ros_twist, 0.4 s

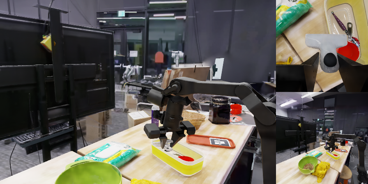R 350 -78 108, 19 -14 -97, -70 -71 -4, 29. Camera 156 565 432, 44 -88 -18, -90 -44 1

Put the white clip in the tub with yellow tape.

twist: {linear: {x: 0.059, y: -0.123, z: 0.018}, angular: {x: 0.23, y: -0.23, z: -1.62}}
gripper: {position: 0.000}
